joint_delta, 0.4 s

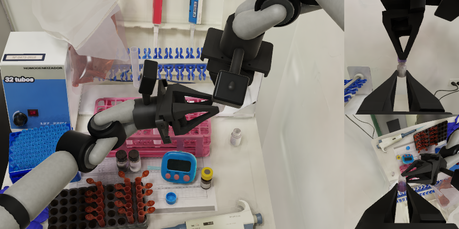R joints -102 21 -100 -44 12 -64 -59, 492 -120 256, 0 13 -99, 28 95 13, 19. L joints -34 20 -45 -74 53 -18 -65, 497 -103 211, -9 -97 23, -100 10 1, 20. Camera 13 -6 786, 63 -4 -78, -6 -100 0

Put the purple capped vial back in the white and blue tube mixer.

R514490516521457464527517 L500502501498503501500491
